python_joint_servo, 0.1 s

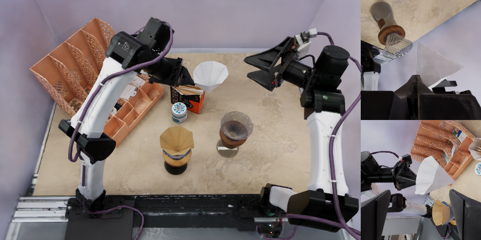R joints -11 68 75 -19 -60 58, 312 -199 411, 65 75 -12, 20 -32 -93, 90. L joints -39 115 147 -90 14 -108, 302 -24 352, 25 -50 -83, 85 -30 43, 0. Camera -165 6 966, 48 0 -88, 0 -100 0
right.servo_j([-0.195, 1.187, 1.303, -0.338, -1.043, 1.006])
right.gripper.move(0.090)
left.servo_j([-0.675, 2.007, 2.567, -1.571, 0.241, -1.878])
left.gripper.move(0.000)

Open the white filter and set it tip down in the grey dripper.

right.servo_j([-0.270, 1.293, 1.484, -0.562, -0.836, 0.686])
right.gripper.move(0.091)
left.servo_j([-0.718, 1.996, 2.523, -1.524, 0.244, -1.872])
